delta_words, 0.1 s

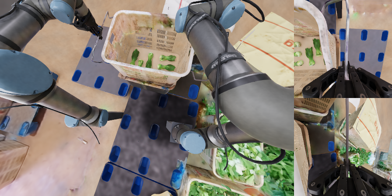R 407 538 425, 56 81 -16, 78 -58 -21, 9. L -418 552 587, -4 100 0, -96 -4 26, 10. Camera 1295, -8 98 17, 100 8 0

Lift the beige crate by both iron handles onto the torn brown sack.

R left 2 up 1 away 2 tipaway 0 close 9 L right 1 up 4 away 5 tipaway 0 close 10
